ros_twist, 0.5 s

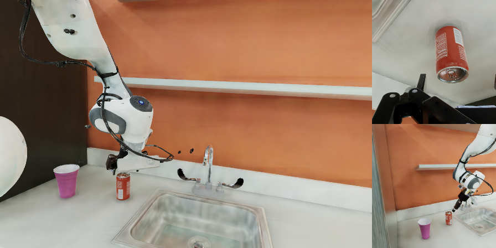R 547 63 136, 39 40 -83, -71 71 0, 87. Camera -95 -344 450, 96 25 -15, 26 -96 6

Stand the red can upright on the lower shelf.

twist: {linear: {x: 0.043, y: 0.043, z: -0.077}, angular: {x: 0.00, y: 0.00, z: 0.00}}
gripper: {position: 0.087}
